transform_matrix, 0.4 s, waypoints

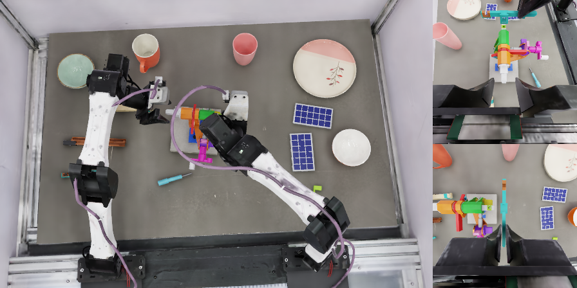R 357 -70 197, 69 -9 -72, -13 -99 0, 8. L 425 112 188, -12 -84 -52, -99 13 2, 52. Camera -14 -11 1441, 26 -1 -97, -5 -100 0
right matrix: 0.717 -0.126 0.686 0.357 -0.092 -0.992 -0.085 -0.070 0.691 -0.002 -0.723 0.197; gripper: 0.008
left matrix: -0.049 -0.992 -0.119 0.425 -0.520 0.127 -0.845 0.112 0.853 0.021 -0.522 0.188; gripper: 0.052

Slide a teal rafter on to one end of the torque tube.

right matrix: 0.719 -0.120 0.685 0.358 -0.092 -0.993 -0.078 -0.069 0.689 -0.007 -0.725 0.197; gripper: 0.000
left matrix: -0.052 -0.990 -0.129 0.425 -0.518 0.137 -0.844 0.109 0.854 0.023 -0.520 0.184
